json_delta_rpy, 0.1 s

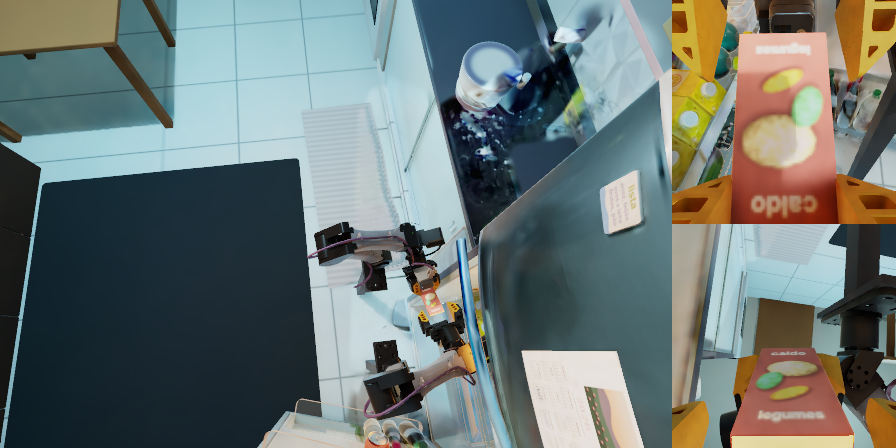R 161 -13 35, -10 83 -55, -98 -19 -11, 77. L 148 56 13, 22 -86 -45, -98 -19 -11, 42. Camera -166 -89 1248, 4 31 -95, 99 -11 0

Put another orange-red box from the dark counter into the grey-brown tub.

{"right": {"position": {"x": -0.4, "y": 0.1, "z": -0.3}, "grip": 0.74}, "left": {"grip": 0.33}}
